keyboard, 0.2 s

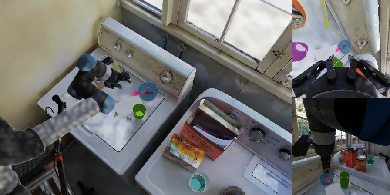R -121 1023 614, 49 86 15, 82 -51 25, 51. Camera 1227, 0 89 46, 100 0 0

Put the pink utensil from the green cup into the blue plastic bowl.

-
